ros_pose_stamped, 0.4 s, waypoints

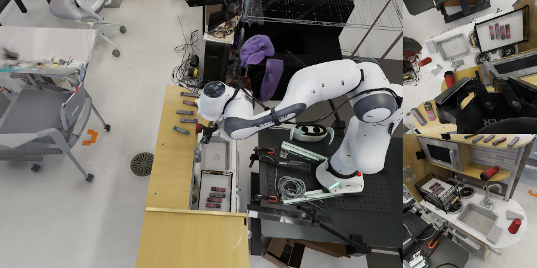R 615 12 456, 4 -3 -100, 25 97 -2, 26. Camera 572 594 1469, 6 -51 -86, -99 -12 0
pose: {position: {x: 0.6150, y: 0.0118, z: 0.4557}, orientation: {x: 0.125, y: 0.992, z: -0.014, w: 0.021}}
gripper: {position: 0.0263}

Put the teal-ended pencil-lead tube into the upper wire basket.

pose: {position: {x: 0.7280, y: -0.0318, z: 0.4830}, orientation: {x: 0.149, y: 0.989, z: 0.000, w: -0.001}}
